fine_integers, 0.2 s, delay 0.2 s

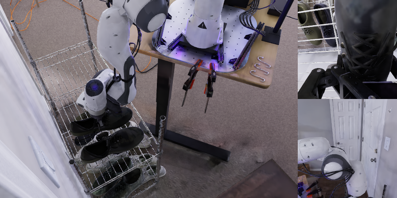R 406 -363 -280, -9 -17 -98, 71 68 -19, 73. Camera 947 127 863, -54 -22 -81, -38 93 0
40563,-36277,-28004,-12136,-28614,3078,7260

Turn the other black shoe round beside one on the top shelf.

40709,-36451,-28114,-12249,-28557,3106,8755
